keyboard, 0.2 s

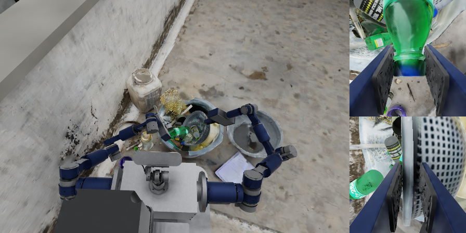R 238 1148 681, -54 81 22, 82 57 -7, 16. L -22 1173 604, 29 94 16, 43 2 -90, 28. Camera 1554, 2 85 53, 100 -2 0

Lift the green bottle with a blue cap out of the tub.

R> x16 L> s2 e1 j1 x11
